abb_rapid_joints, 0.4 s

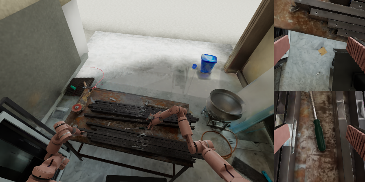R joints -37 93 99 -44 32 84 -72, 533 -51 91, 7 56 -83, 99 -14 -1, 81. L joints -111 -75 102 -140 -29 137 -50, 382 444 147, 25 1 -97, 2 -100 -1, 81. Camera -56 25 1187, 66 1 -75, 4 -100 3
T_ROB_R: MoveAbsJ [-37.5,92.6,99.4,-43.8,32.4,84.0,-72.3], vmax, fine, tool0;
T_ROB_R: g_MoveTo 80.8;
T_ROB_L: MoveAbsJ [-110.6,-75.2,101.7,-140.1,-29.2,136.7,-50.3], vmax, fine, tool0;
T_ROB_L: g_MoveTo 81.4;

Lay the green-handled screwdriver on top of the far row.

T_ROB_R: MoveAbsJ [-36.9,93.0,99.4,-40.7,31.9,81.5,-73.4], vmax, fine, tool0;
T_ROB_R: g_MoveTo 39.5;
